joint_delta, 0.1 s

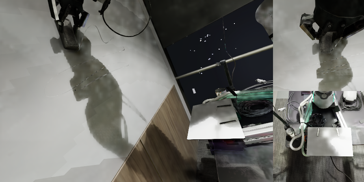R joints 8 -4 18 -96 -19 143 40, 653 282 697, 79 15 -59, 3 -98 -20, 50. Camera 238 599 437, 60 -78 -17, -76 -48 -45

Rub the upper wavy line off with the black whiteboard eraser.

R494498485496529508464460
